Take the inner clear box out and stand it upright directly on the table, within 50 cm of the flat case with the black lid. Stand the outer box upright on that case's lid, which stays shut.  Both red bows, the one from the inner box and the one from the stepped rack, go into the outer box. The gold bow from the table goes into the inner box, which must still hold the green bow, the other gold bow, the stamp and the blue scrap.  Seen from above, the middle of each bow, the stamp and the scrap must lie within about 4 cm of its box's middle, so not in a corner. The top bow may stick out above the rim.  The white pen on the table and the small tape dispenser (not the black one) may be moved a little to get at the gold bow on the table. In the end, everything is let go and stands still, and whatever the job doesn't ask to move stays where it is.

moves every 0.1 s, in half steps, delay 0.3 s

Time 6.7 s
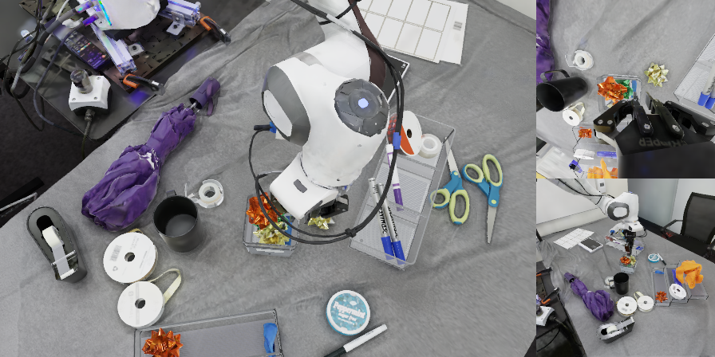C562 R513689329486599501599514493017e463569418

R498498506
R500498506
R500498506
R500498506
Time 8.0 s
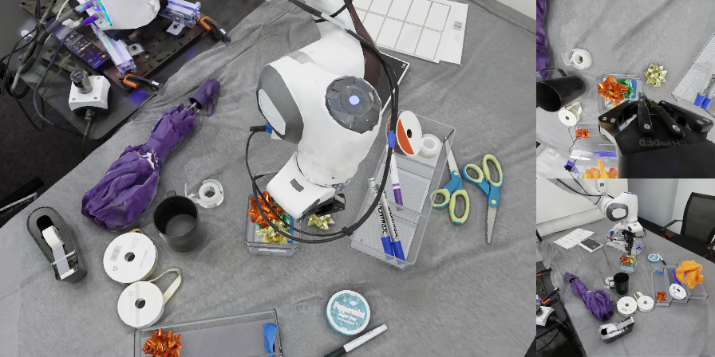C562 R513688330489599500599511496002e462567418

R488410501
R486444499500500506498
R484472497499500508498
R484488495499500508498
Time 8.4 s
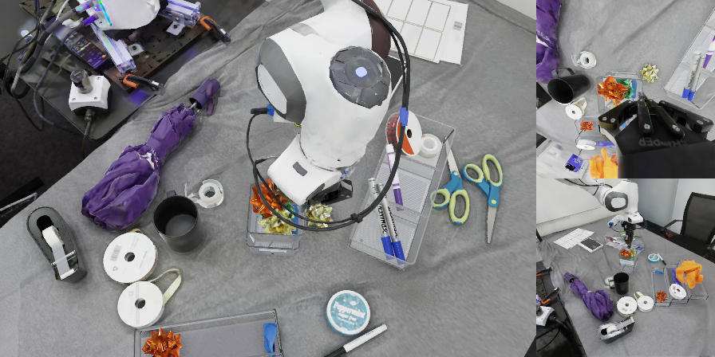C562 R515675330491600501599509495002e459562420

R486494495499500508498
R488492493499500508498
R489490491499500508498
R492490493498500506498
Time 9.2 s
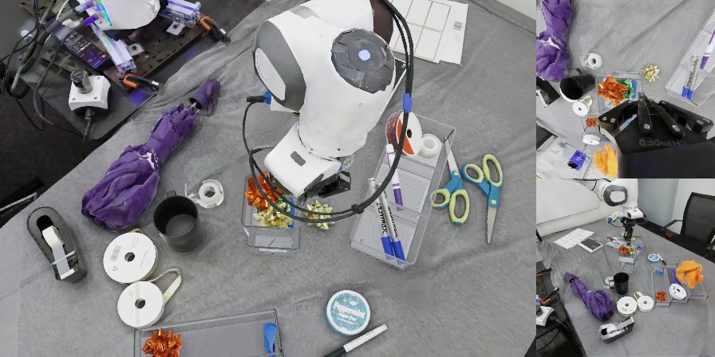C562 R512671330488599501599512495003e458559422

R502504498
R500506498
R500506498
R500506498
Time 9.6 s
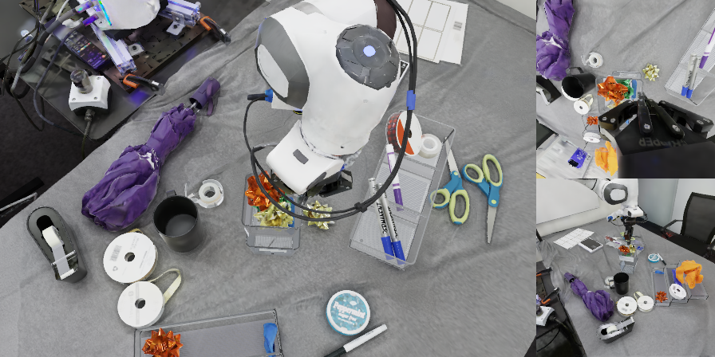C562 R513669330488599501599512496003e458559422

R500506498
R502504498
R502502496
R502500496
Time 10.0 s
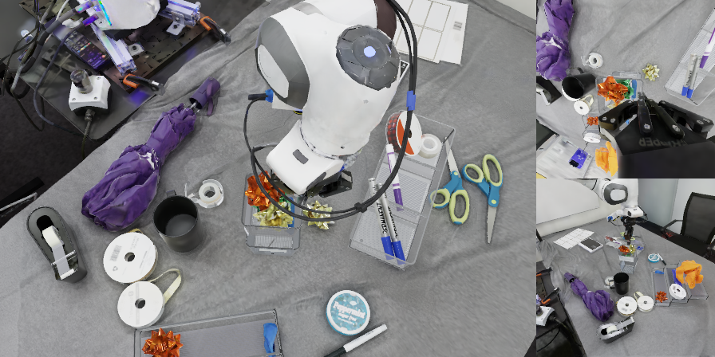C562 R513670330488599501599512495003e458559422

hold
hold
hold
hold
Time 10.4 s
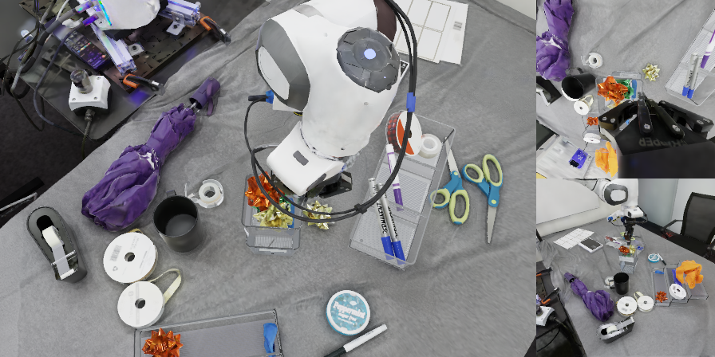C562 R513670330487599501599513495003e459560422

hold
R505500514
R510500529
R522500557
R529500582
R530498598
R529492606
R523488611
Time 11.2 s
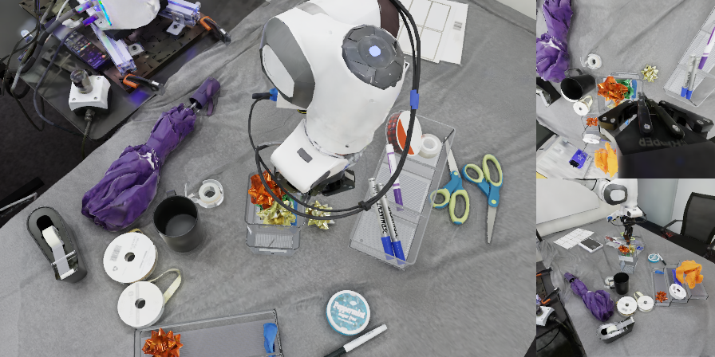C562 R515670332487599501599513495003e459559423

R521486613
R509486588
R509488588
R510490592
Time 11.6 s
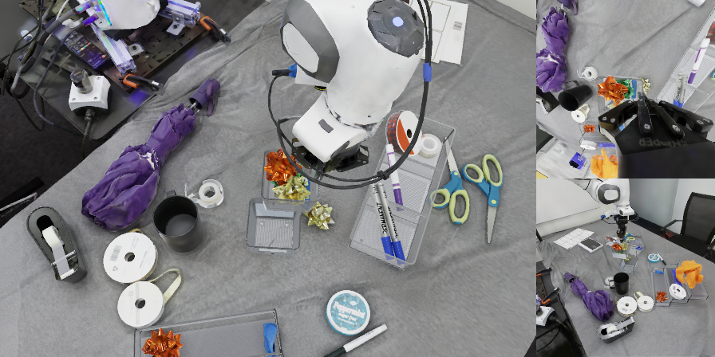C562 R521671345486599501599514495003e461556428

R514490601
R509490584
R511488587
R514488589
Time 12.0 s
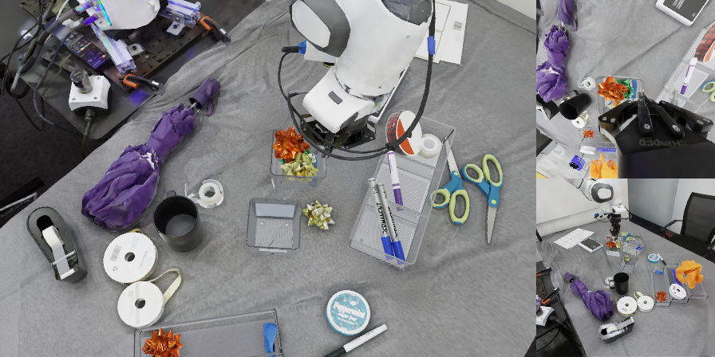C562 R524671354486599501599514495003e460553433

R516490595
R516500595
R514510591
R506536572
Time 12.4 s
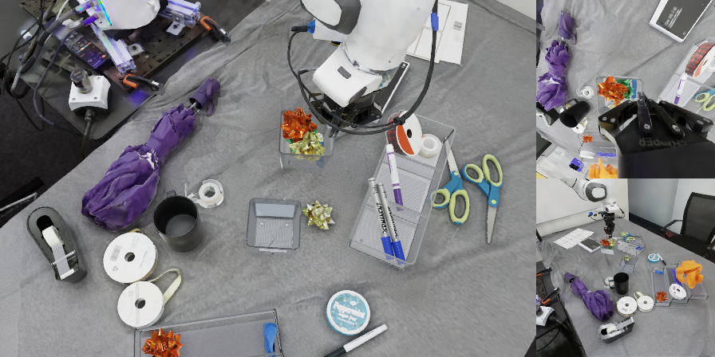C562 R528671366486599501599514495003e460549438

R499558552
R492572533
R491576519
R495572510
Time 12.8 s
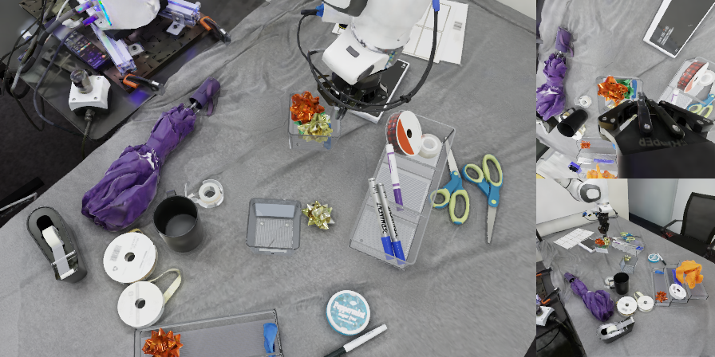C562 R532674377486599501599514495003e461548441

R499552510
R503540510
R505532512
R505526512
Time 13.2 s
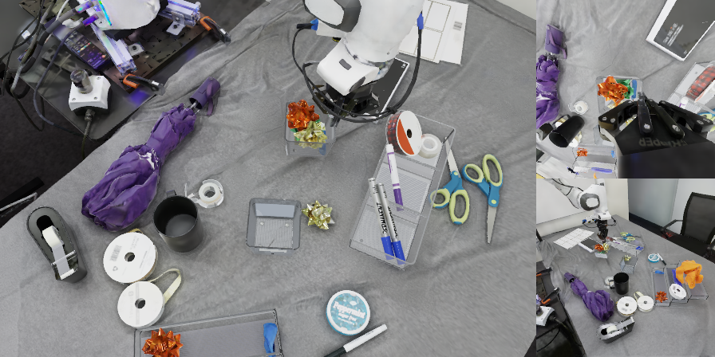C562 R531685379486599500599514495003e463551440

R505524512
R505524512502502494498
R505522510502502494498
R505522512502502494498
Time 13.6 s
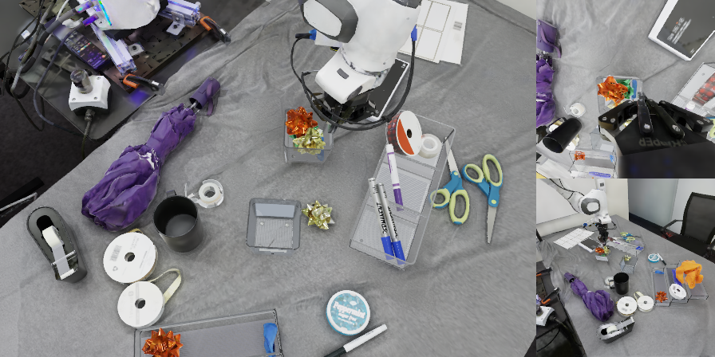C562 R530690379485599500599515496003e466553439

R505522512504502496498
R505516512504504496498
R505510512504504496498
R509506509504502494498
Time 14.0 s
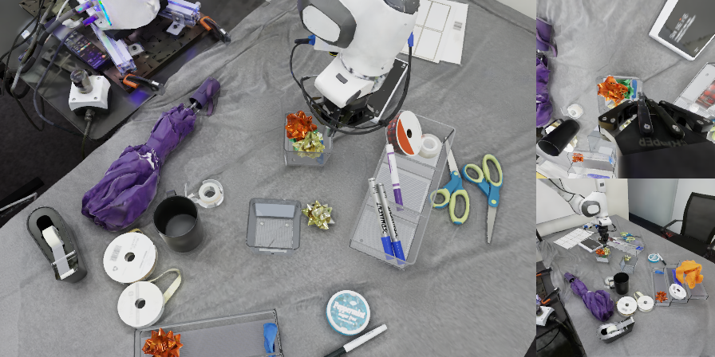C562 R530693379486599499599514496003e467555439

R509502509502502494524
R509502509502502494524
R504502508502502496521
R500502508502502496511
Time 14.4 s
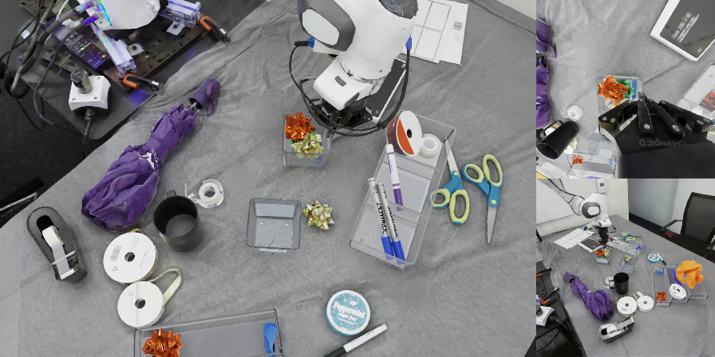C562 R530694379485599499599515496004e467556439

R496502504
R494502504
R494500502
R496498504
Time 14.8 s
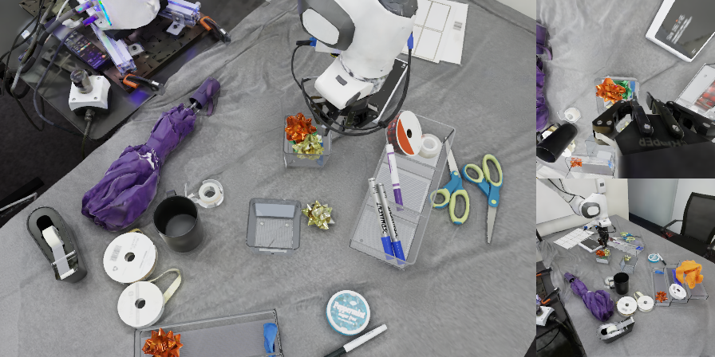C562 R532694380488599500599512494026e467556439

R498496504
R498496502
R498494502
R498494500
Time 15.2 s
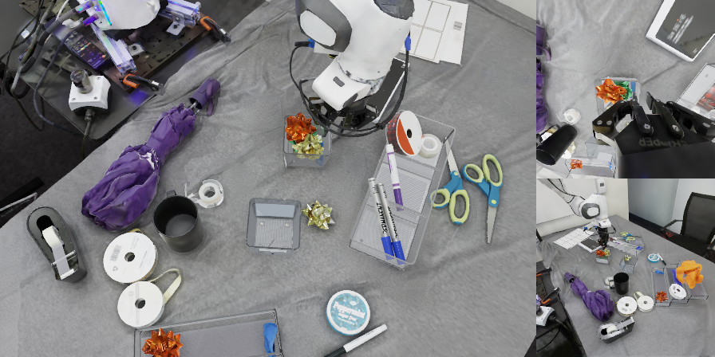C562 R531695380488599500599512494026e467555438

R498494500
R498496500
hold
hold
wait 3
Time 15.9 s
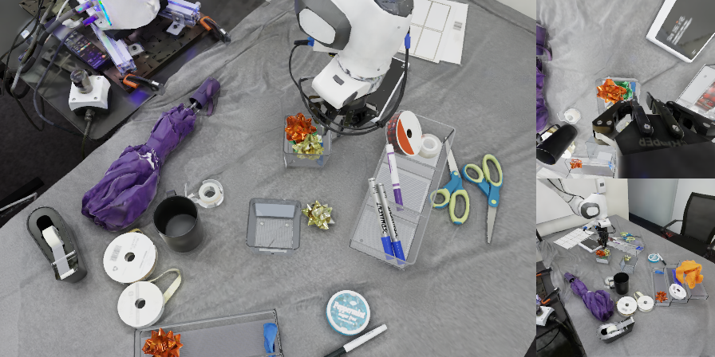C562 R531694381488599500599512495026e467555439

R500488500
R500476500
R500452500
R498432500
R484418505502500506540
R472414508502498508540
R457428513501498514540
R449448513499498516539
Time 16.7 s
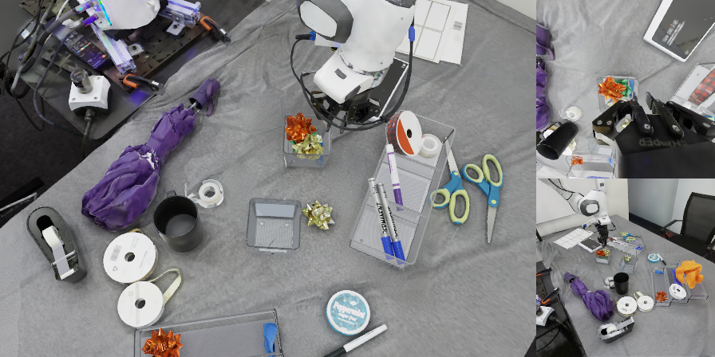C562 R532689380490599500599510494028e465552440

R449466515497498518529
R455478513497500516519
R461482510497500516509
R472486506495502512500
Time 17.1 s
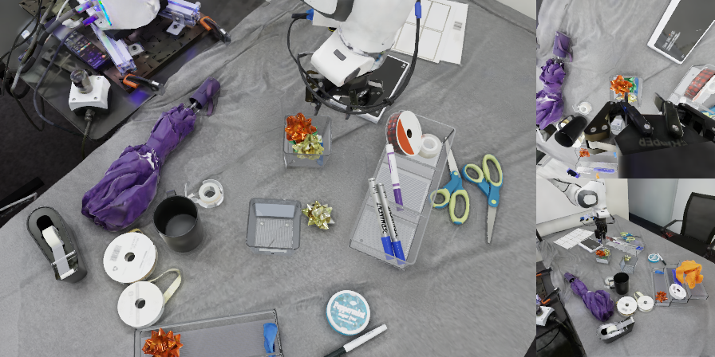C562 R528678381486599502599514495064e460547442

R474486502495502512500
R476486501495502512500
R474486502495502512500
R474486502495502512500
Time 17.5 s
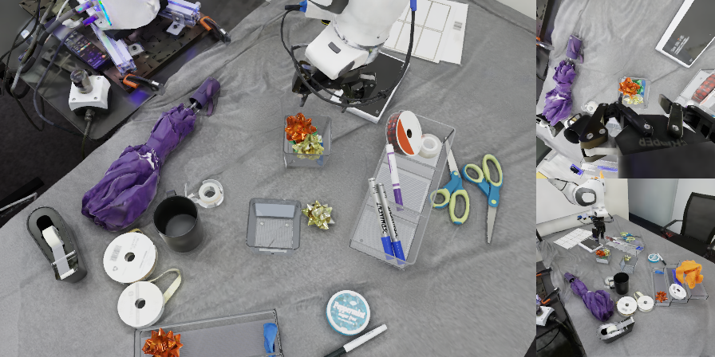C562 R524677383482598503598518497078e458545443

R476486501495504510500
R482488501495504508500
R486488499495504508500
R490490499495502508500
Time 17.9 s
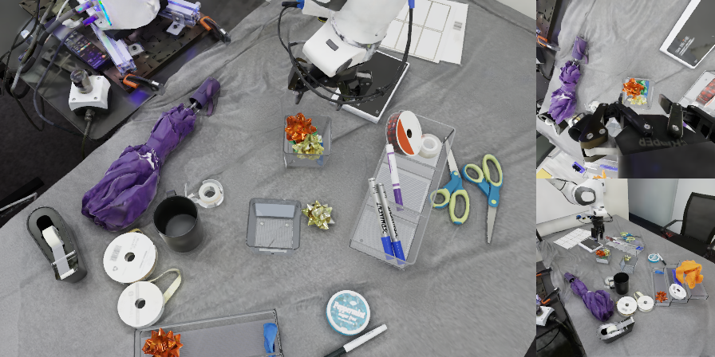C562 R521676384479598503598521497078e457544444

R492492497495502508500
R492492497494502506500
R492492497494502506500
R496494496494502506500
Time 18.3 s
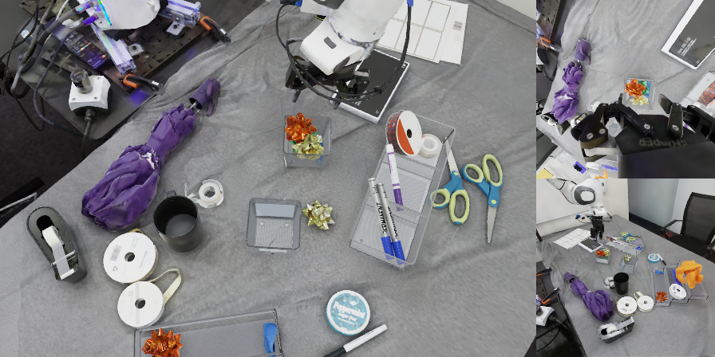C562 R520675384479598504598522497078e456544444

R498494498
hold
hold
R502500496
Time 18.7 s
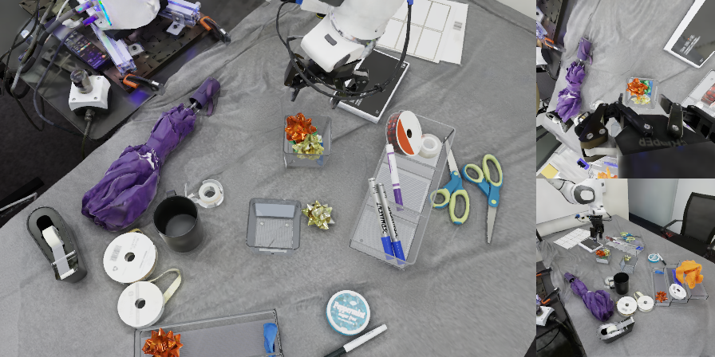C562 R519674384476597502597524496078e456544445

R502500496
hold
hold
hold
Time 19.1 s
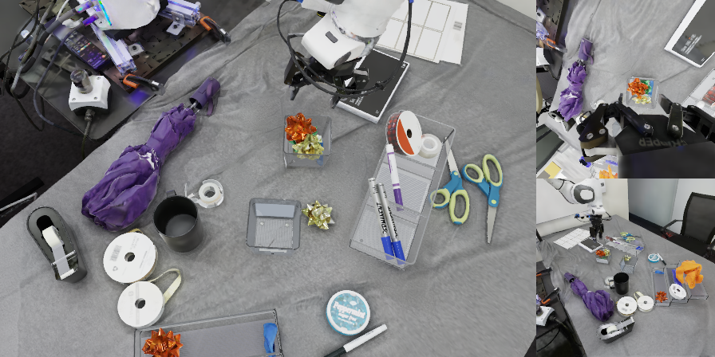C562 R519674384475597501597525495078e456544445

hold
hold
R502504500
R502504500
R502504500
hold
R502504500
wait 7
R498512498
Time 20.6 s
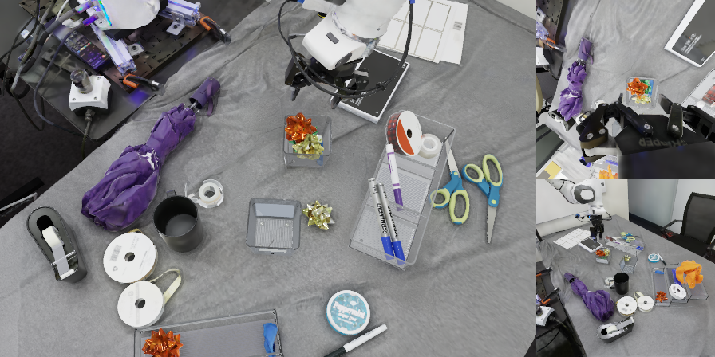C562 R519674384475597501597525495078e457544445

R494524496
R490554493
R485578489
R489570489
R488572495
R488568499
R490556503502502494500
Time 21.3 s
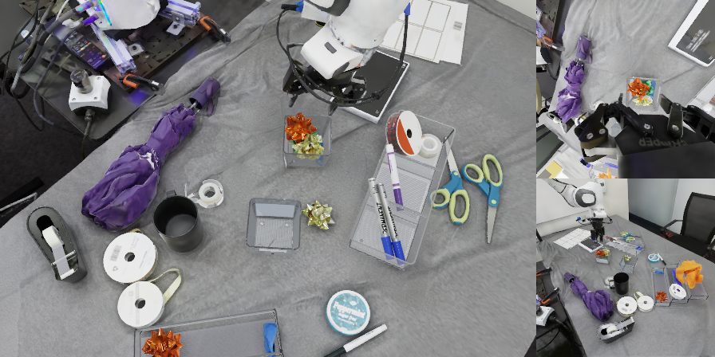C562 R518680383474596501596526495078e459546444

R490546505502502494500
R494528504501502492500
R498514504501502492500
R500506506501500492460
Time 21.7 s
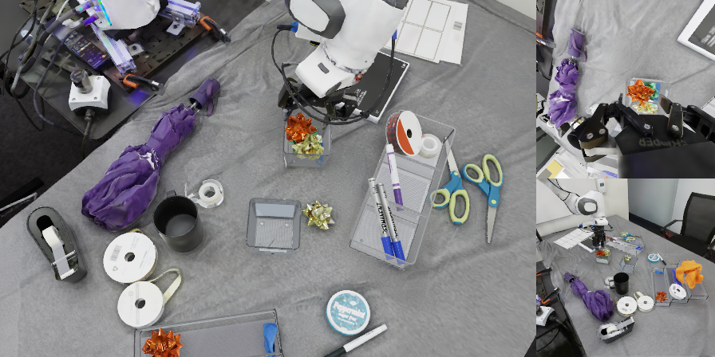C562 R516690382473596500596527495078e463550441

R500502506502500494460
R500502506502500494460
R500502506502502494460
R498500506502502494460
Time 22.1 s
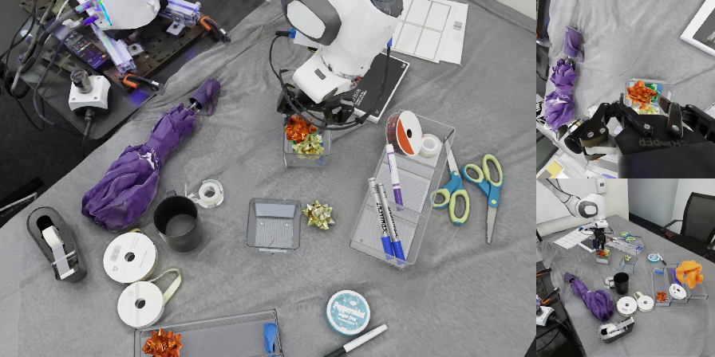C562 R515692382473596500596527495069e464551441

R496498506502500496460
R496496504502500498467
R498494504502500498474
R500492504500500500474
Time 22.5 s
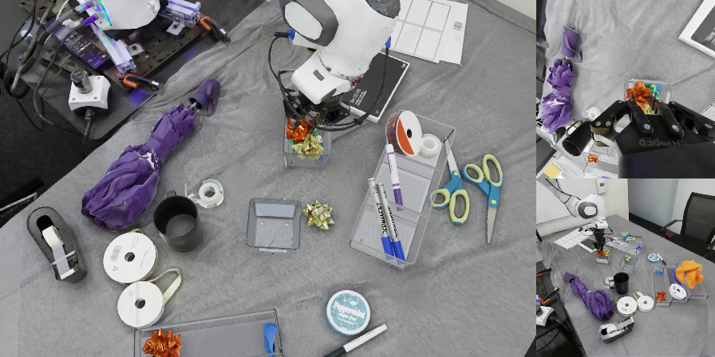C562 R516693382475597501597525494030e464551441

R500492502500500500474
R500496502
hold
hold
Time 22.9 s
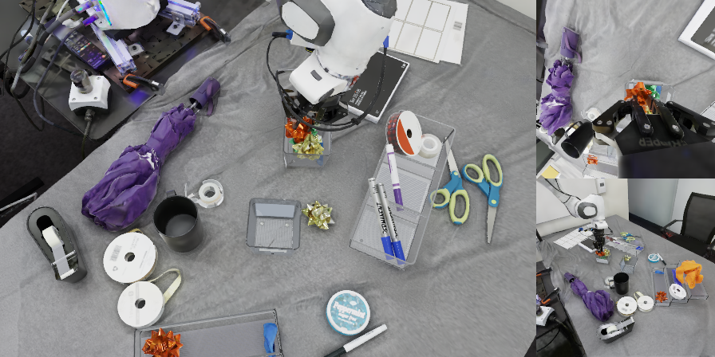C562 R515693383476597502597524494026e463551441

hold
R498488500
R500474498
R500440498
R498408500
R496406500
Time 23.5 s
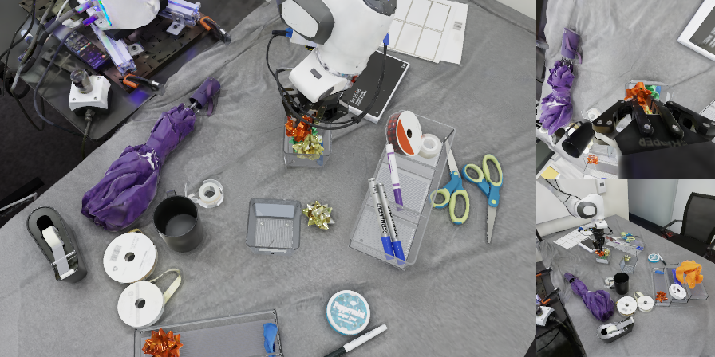C562 R515692383476597502597524495026e463550441

R494414498
R490444497
R488474497
R488494497498498506490
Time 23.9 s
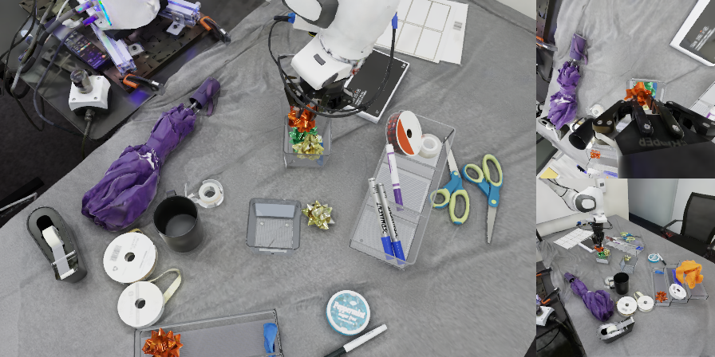C562 R517682383477597503597523494026e459546443

R488502497496498506490
R490502495496498506490
R492500493496498506490
R496500494
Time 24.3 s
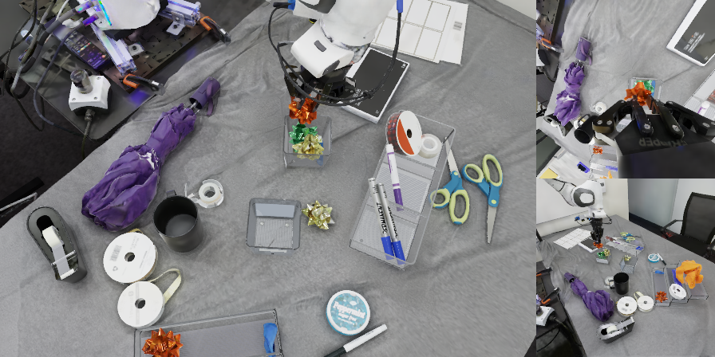C562 R516677383478598503597522494026e455543444

R498500496
hold
R502500498
R504502498
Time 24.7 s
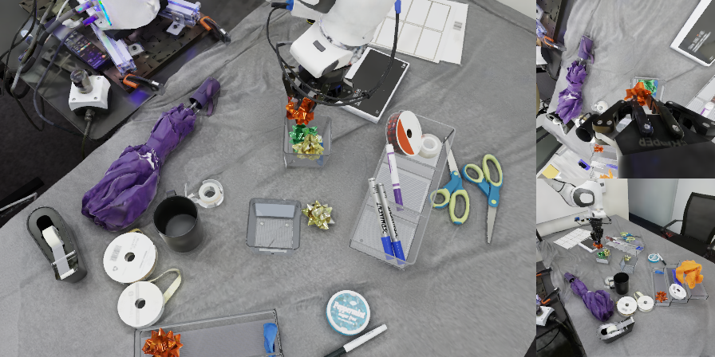C562 R515677383476597502597524495025e456543444

R504502496
R504502496
R504502496
R504502498
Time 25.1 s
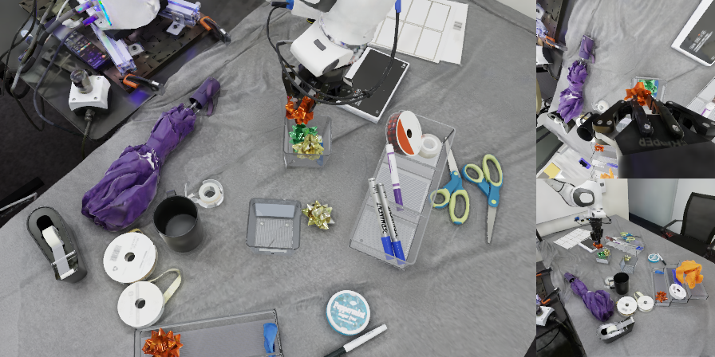C562 R515677383475597501597525495025e456543445

R504502498
hold
hold
hold
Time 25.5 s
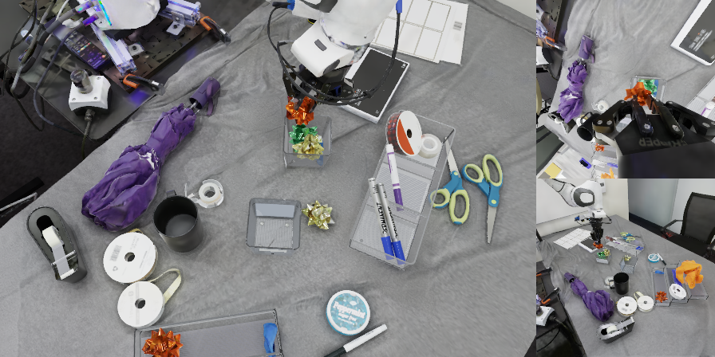C562 R515677383475597501597525494025e456544444

hold
hold
R495498488502494498490
R493498476502490496490
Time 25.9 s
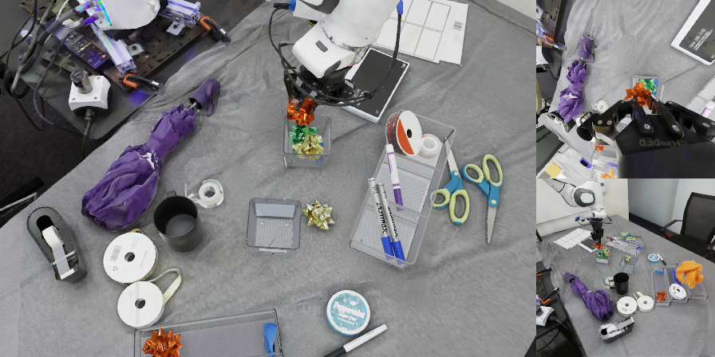C562 R515677383475597501597525494025e456544444

R485500447503478492490
R479500421505468488490
R481502423503468488490
R481504415503466486490
R485506413503462486490
R491506422503464486490
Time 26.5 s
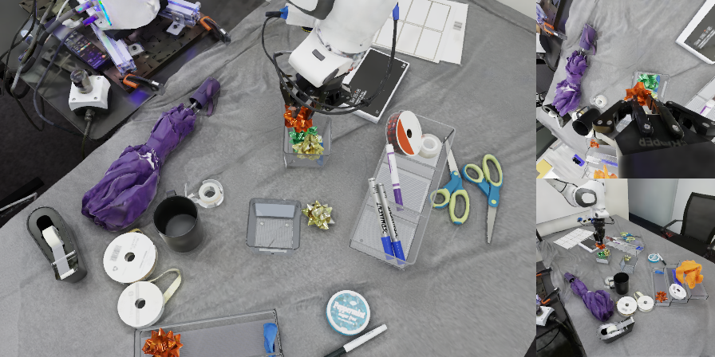C562 R513676377477597500597523503025e456544442

R491508418505462486490
R493508414505460484490
R497508424505464484490
R495508418505464482490
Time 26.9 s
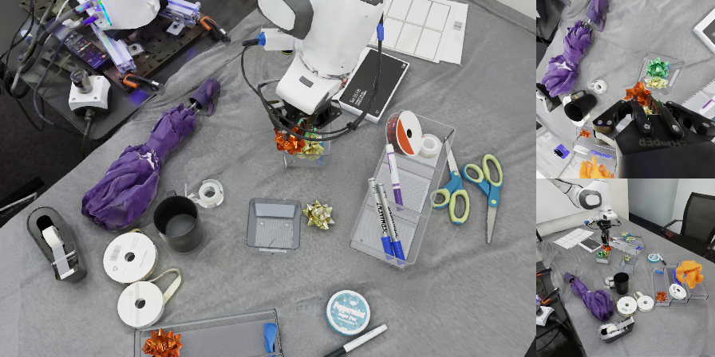C562 R509676364481598498596519520025e454545438

R495508416507462482490
R497508424505466482490
R497508416505464482490
R497508412505462482490
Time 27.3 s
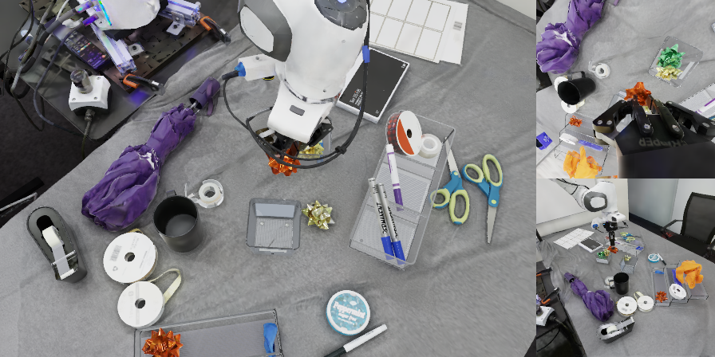C562 R506676353486599498592514537025e453547433

R499506424505466484490
R499514426505466484490
R500520430505464484490
R505542446505472486490
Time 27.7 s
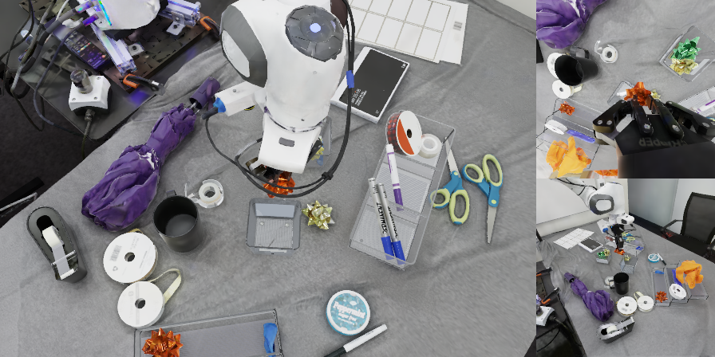C562 R503676341492600499585508552025e451550427

R505562458503482488490
R510580473501490490490
R515584483500494492490
R517578489500496492490
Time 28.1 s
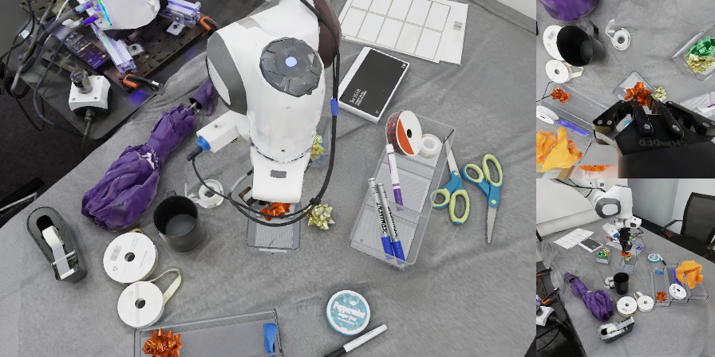C562 R501679332496600500577503564024e450554421

R515554489500498492490
R513540487497498490490
R511530485497498490490
R509528487497498490490
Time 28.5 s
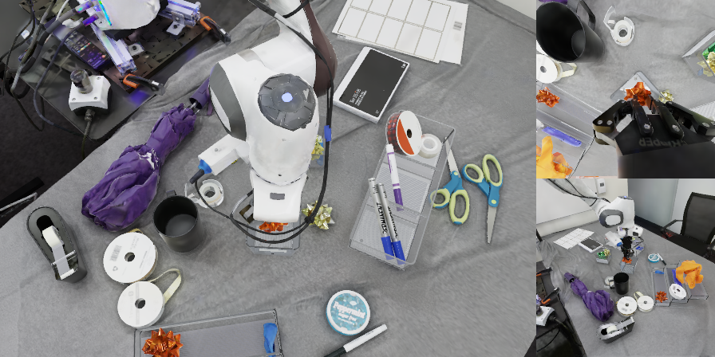C562 R501691331496600501575502566024e453560416

R509526489500498492490
R509524489500498492490
R511518489499498490490
R509518489497498490490
